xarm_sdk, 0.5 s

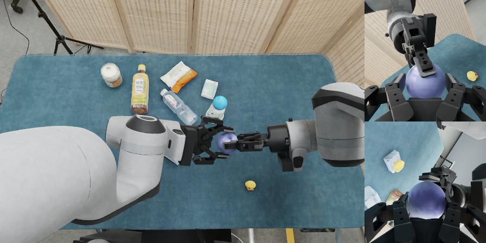R 376 -118 203, -10 94 -32, -52 22 83, 50. L 376 -112 203, 10 -94 -32, -83 9 -55, 65. Camera 174 5 842, 37 3 -93, 10 -99 1
right.set_servo_cartesian([375.7, -117.6, 202.5, 110.9, 27.8, -163.6])
right.set_gripper_position(496)
left.set_servo_cartesian([376.2, -111.8, 202.5, -120.3, -50.7, -149.4])
left.set_gripper_position(646)

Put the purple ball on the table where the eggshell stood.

right.set_servo_cartesian([376.7, -118.9, 201.6, 111.2, 27.9, -163.8])
right.set_gripper_position(94)
left.set_servo_cartesian([376.4, -111.4, 201.8, -120.4, -50.6, -149.1])
left.set_gripper_position(94)
